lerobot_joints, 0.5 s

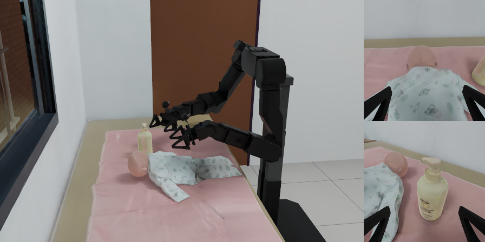R joints -23 23 42 -90 -34 6 19, 497 -33 134, 70 67 -26, 69 -73 -3, 99. L joints -2 -4 3 114 5 0 -42, 443 229 166, 94 1 -34, 1 -100 0, 99. Camera 583 1779 832, -11 -93 -34, -99 11 0
{"right_j1.pos": -23.5, "right_j2.pos": 23.3, "right_j3.pos": 41.9, "right_j4.pos": -90.3, "right_j5.pos": -34.5, "right_j6.pos": 5.6, "right_j7.pos": 18.6, "right_grip.pos": 99, "left_j1.pos": -2.0, "left_j2.pos": -4.1, "left_j3.pos": 2.6, "left_j4.pos": 113.9, "left_j5.pos": 4.7, "left_j6.pos": 0.3, "left_j7.pos": -41.9, "left_grip.pos": 99}

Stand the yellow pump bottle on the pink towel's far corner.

{"right_j1.pos": -30.9, "right_j2.pos": 29.2, "right_j3.pos": 53.7, "right_j4.pos": -83.5, "right_j5.pos": -41.2, "right_j6.pos": 6.9, "right_j7.pos": 13.3, "right_grip.pos": 99, "left_j1.pos": -2.0, "left_j2.pos": -4.1, "left_j3.pos": 2.6, "left_j4.pos": 113.9, "left_j5.pos": 4.7, "left_j6.pos": 0.3, "left_j7.pos": -41.9, "left_grip.pos": 99}
